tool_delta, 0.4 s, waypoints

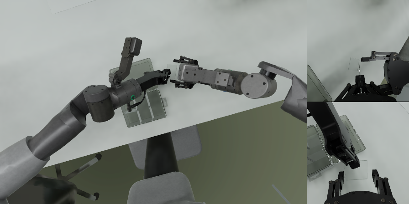R 68 637 -28, -70 71 11, 15 -1 99, 58. L 41 635 -29, 70 65 28, 70 -71 -10, 1. Camera 762, -1 98 -20, 100 1 0

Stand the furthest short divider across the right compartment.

R500498466500497501501 L482496492504494522499
